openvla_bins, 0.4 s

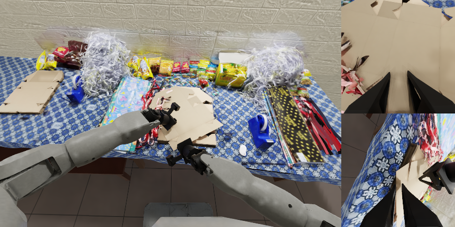R 52 167 710, -31 -4 95, -36 -92 -15, 14. L 11 43 808, 46 11 88, 65 63 -43, 40. Base. Head 0 56. Camera 732, 0 -56 -83

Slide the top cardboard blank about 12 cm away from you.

128 126 128 128 128 128 38 129 127 128 128 128 128 114 128 128 128 128 128
